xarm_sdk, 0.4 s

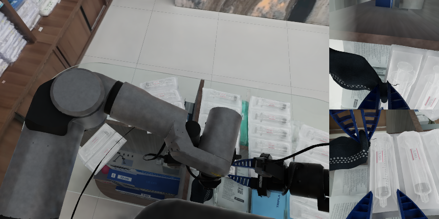R 280 -172 12, 7 81 -58, 100 -9 0, 29. L 260 -86 47, -1 -9 -100, 99 12 -2, 9. Camera 130 20 730, 41 7 -91, 18 -98 0
right.set_servo_cartesian([280.2, -171.6, 12.2, -179.8, -54.8, 84.8])
right.set_gripper_position(242)
left.set_servo_cartesian([260.3, -86.2, 46.7, -179.1, 5.1, 97.2])
left.set_gripper_position(74)

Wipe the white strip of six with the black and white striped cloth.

right.set_servo_cartesian([280.1, -171.9, 12.1, -179.8, -54.8, 84.8])
right.set_gripper_position(0)
left.set_servo_cartesian([262.7, -106.2, 49.1, -179.3, 6.0, 94.7])
left.set_gripper_position(0)
